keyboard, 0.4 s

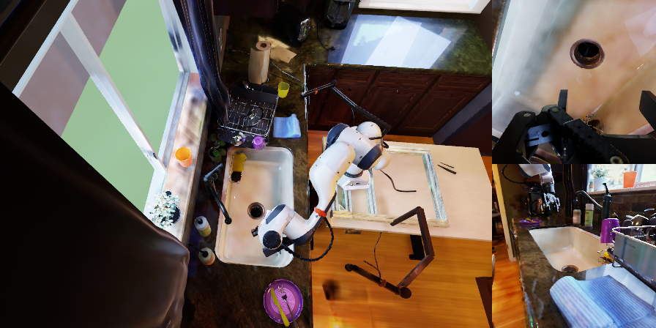R 96 1296 346, 2 91 40, -90 19 -40, 74. Camera 1428, 0 89 47, 100 0 0

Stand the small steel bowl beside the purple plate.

> a30 r4 w105 i18 q2 j3 z13
